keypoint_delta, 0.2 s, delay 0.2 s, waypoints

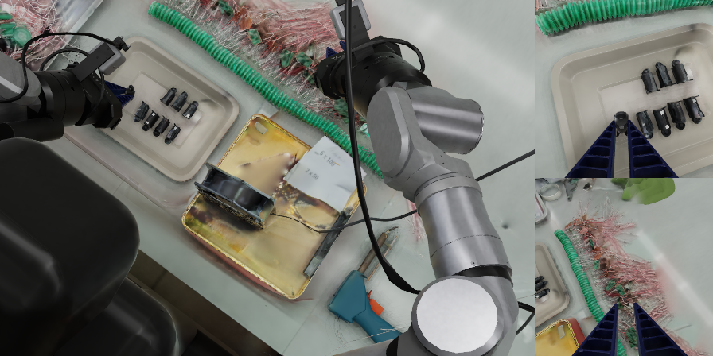R 103 978 371, -29 71 64, 91 1 41, 20. L -246 1156 354, 47 82 34, 64 -5 -76, 15. Camera 1197, 0 98 17, 100 0 0

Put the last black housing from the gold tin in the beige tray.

R500500500505500502497500498 L558477535454529473458529460
